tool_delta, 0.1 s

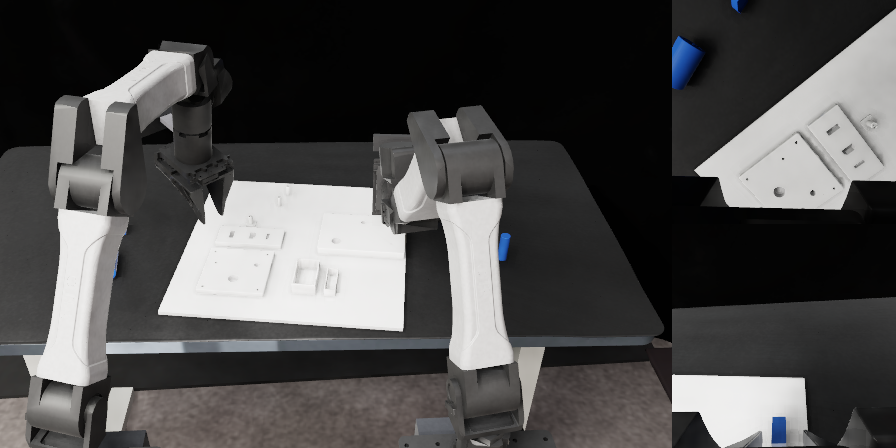R 107 745 1081, 4 35 94, 100 0 -5, 35. L -200 656 926, -10 99 10, 72 1 69, 32. Camera 776, 0 59 81, 100 0 0

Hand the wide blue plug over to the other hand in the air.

R494498503500499500501 L501499491499503498499
